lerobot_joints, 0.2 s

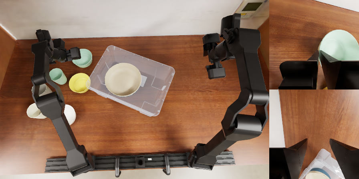R joints -9 111 109 -72 0 77, 424 -313 215, 29 -5 -96, -96 -8 -28, 50. L joints 19 146 130 -52 19 10, 564 383 63, 44 -19 -88, 3 -97 22, 2. Camera 66 28 794, 36 -1 -93, -3 -100 0
{"right_j1.pos": -8.7, "right_j2.pos": 111.0, "right_j3.pos": 109.5, "right_j4.pos": -71.8, "right_j5.pos": 0.4, "right_j6.pos": 77.0, "right_grip.pos": 58, "left_j1.pos": 19.1, "left_j2.pos": 146.4, "left_j3.pos": 130.0, "left_j4.pos": -51.7, "left_j5.pos": 18.8, "left_j6.pos": 10.4, "left_grip.pos": 2}

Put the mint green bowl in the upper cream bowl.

{"right_j1.pos": -8.7, "right_j2.pos": 111.0, "right_j3.pos": 109.5, "right_j4.pos": -71.8, "right_j5.pos": 0.4, "right_j6.pos": 77.0, "right_grip.pos": 57, "left_j1.pos": 19.1, "left_j2.pos": 143.8, "left_j3.pos": 128.1, "left_j4.pos": -52.6, "left_j5.pos": 18.8, "left_j6.pos": 10.5, "left_grip.pos": 0}
